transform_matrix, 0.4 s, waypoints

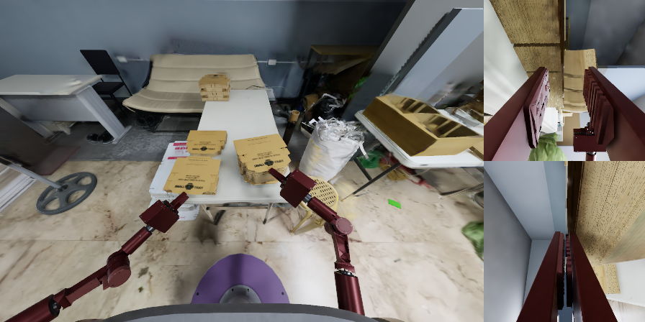R 520 -137 157, 74 68 0, 0 0 -100, 1. L 458 262 40, 80 -60 0, 0 0 100, 24. Camera 186 -2 637, 63 -1 -77, 0 -100 1
right matrix: 0.678 0.001 0.735 0.520 -0.735 -0.004 0.678 -0.137 0.004 -1.000 -0.001 0.157; gripper: 0.001
left matrix: 0.595 -0.002 0.804 0.458 0.804 -0.003 -0.595 0.262 0.004 1.000 0.000 0.040; gripper: 0.024

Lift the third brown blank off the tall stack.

right matrix: 0.678 0.006 0.735 0.520 -0.735 -0.004 0.678 -0.137 0.007 -1.000 0.002 0.160; gripper: 0.000
left matrix: 0.596 -0.003 0.803 0.449 0.803 0.000 -0.596 0.254 0.002 1.000 0.002 0.040; gripper: 0.000
